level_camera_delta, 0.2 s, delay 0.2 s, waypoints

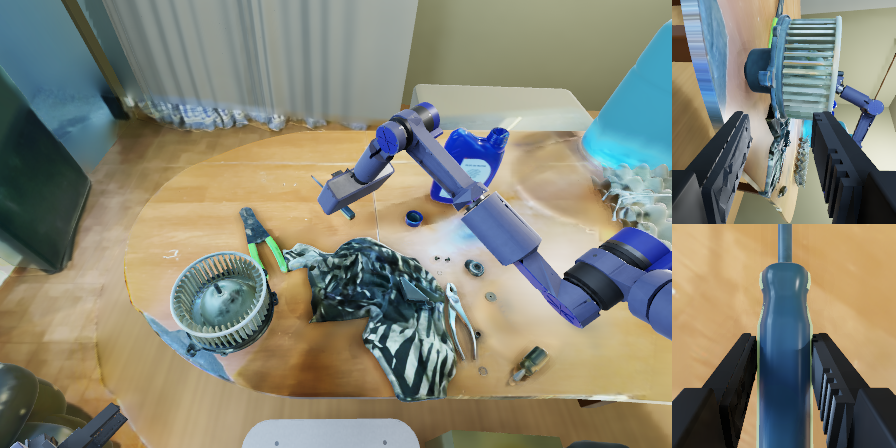R 19 564 521, -25 91 34, 81 0 59, 22. L -296 503 67, 47 22 85, 11 -97 19, 26. Base. Head 0 52. Camera 612, 1 78 63, 100 -1 0

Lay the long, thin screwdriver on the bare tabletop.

R501529499500500499490 L500501500501500499498 B500500499 E500500
